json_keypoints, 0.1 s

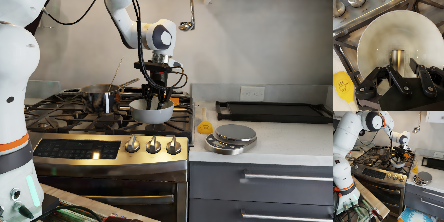R 619 -18 86, -27 5 -96, 9 100 3, 48. Camera -318 -554 414, 85 43 -30, 45 -89 -1
{"arm": {"points": [651.2, -24.2, 201.0, 616.1, -51.7, 84.5, 621.9, 15.9, 86.6]}}

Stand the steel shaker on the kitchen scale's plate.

{"arm": {"points": [653.5, -26.4, 186.1, 617.6, -56.7, 70.5, 624.1, 11.3, 70.8]}}
